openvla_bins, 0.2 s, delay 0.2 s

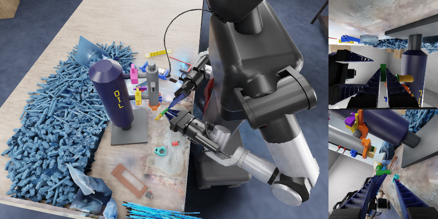R 32 -15 890, -67 65 -37, -30 22 93, 56. L 9 11 879, -70 -39 60, -68 63 -38, 16. Camera 887, 0 -53 -85

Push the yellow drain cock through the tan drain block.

126 131 128 130 125 129 139 128 128 128 128 128 128 0
